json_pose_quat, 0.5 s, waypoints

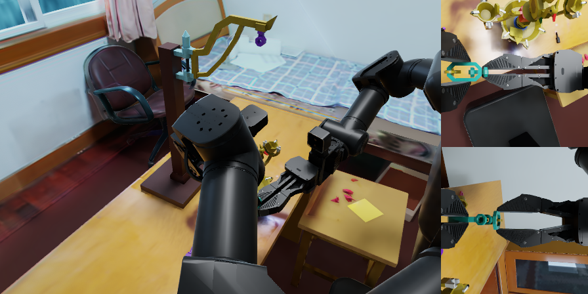R 354 106 176, 30 94 -18, 95 -30 0, 8. L 370 153 232, -12 -33 -94, -95 31 1, 28. Camera 149 592 760, 43 -66 -61, -84 -55 0
{"right": {"position": [0.354, 0.106, 0.176], "rotation": [0.379, -0.620, -0.452, -0.517], "gripper": 0.008}, "left": {"position": [0.370, 0.153, 0.232], "rotation": [0.146, 0.577, -0.797, 0.101], "gripper": 0.028}}

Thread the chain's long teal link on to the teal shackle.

{"right": {"rotation": [0.379, -0.621, -0.452, -0.517], "gripper": 0.000}, "left": {"position": [0.369, 0.152, 0.229], "rotation": [0.150, 0.575, -0.797, 0.108], "gripper": 0.000}}
